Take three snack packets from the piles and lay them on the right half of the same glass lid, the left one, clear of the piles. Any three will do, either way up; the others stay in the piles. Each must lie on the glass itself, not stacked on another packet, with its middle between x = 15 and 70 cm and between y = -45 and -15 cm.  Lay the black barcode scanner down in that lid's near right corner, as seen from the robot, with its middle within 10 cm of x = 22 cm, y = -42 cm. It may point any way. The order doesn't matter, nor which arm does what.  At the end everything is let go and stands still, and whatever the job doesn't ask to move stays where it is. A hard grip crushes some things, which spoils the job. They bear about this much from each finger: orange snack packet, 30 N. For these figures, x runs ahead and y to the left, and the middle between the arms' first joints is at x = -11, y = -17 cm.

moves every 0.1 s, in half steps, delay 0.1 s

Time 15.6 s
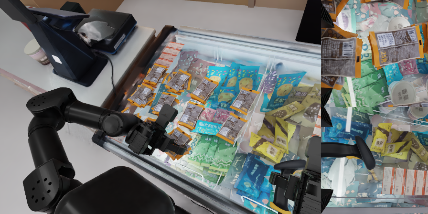C556 R549679281514594531592500460095e571618188 L458700328522594526576500435095e363627334

L500500500500504500488
L500500500500506500488
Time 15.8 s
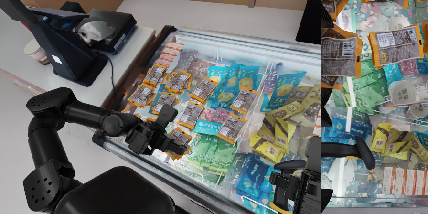C556 R549679281514594531592500460095e571618188 L458701328523594526575500434095e363627334

L500500504500502500466
L500500504500500500471
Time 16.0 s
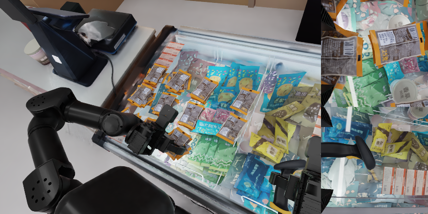C556 R549679281514594531592500460095e571618188 L458701328523594525574500433084e363626334

L501500502500502500480
L500500500500502500493
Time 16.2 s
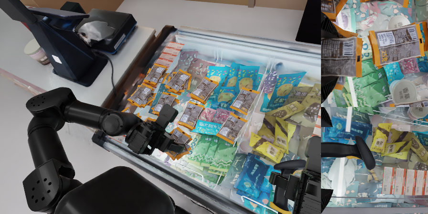C556 R549679281514594531592500460095e571618188 L458701328523594525574500433067e363626334

L500500500500500500493
L500500500500500500494
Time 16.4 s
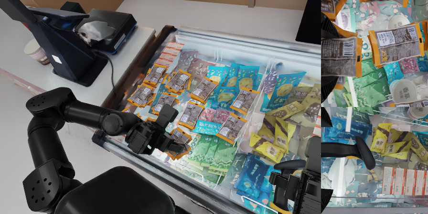C556 R549679281514594531592500460095e571618188 L458701328523594525574500433067e363626334

L511484494500500500504
L522468490
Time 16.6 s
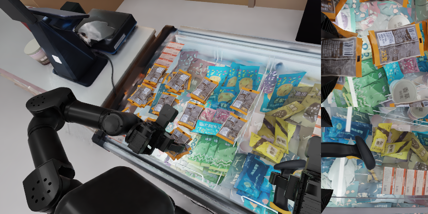C556 R549679281514594531592500460095e571618188 L458700328523594525574500433067e364626334

L554464478
L576470468
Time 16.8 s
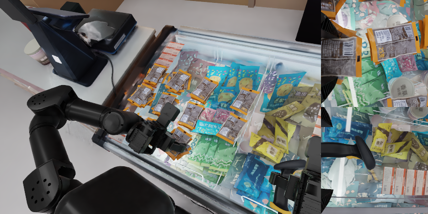C556 R549679281514594531592500460095e571618188 L461697327522594525575500434067e367625336

L599484455
L612494450e646490534
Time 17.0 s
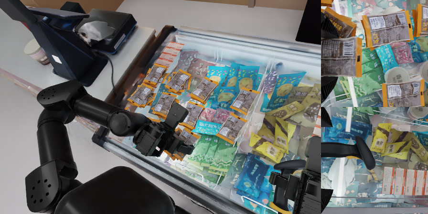C556 R549679281514594531592500460095e571618188 L470694323523594525575500433067e378625340

L610516447e650494521
L602528453
